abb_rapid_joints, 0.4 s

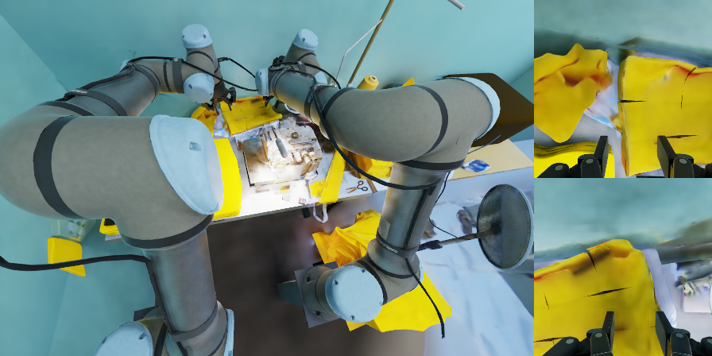R joints -82 -123 -80 -53 100 16, 761 -233 150, 23 19 -95, -10 -97 -22, 44. L joints -97 -124 -76 -59 82 -16, 731 -16 165, 21 -18 -96, 11 -97 20, 51. Camera 69 4 740, 46 -19 -86, -22 -97 10
T_ROB_R: MoveAbsJ [-81.9,-123.2,-79.7,-53.0,100.2,16.1], vmax, fine, tool0;
T_ROB_R: g_MoveTo 43.8;
T_ROB_L: MoveAbsJ [-97.2,-123.7,-75.8,-58.9,81.8,-15.7], vmax, fine, tool0;
T_ROB_L: g_MoveTo 50.9;

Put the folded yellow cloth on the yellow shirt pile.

T_ROB_R: MoveAbsJ [-81.9,-123.4,-79.7,-52.9,100.2,16.0], vmax, fine, tool0;
T_ROB_R: g_MoveTo 43.4;
T_ROB_L: MoveAbsJ [-97.4,-124.7,-75.7,-57.9,81.9,-15.8], vmax, fine, tool0;
T_ROB_L: g_MoveTo 51.3;
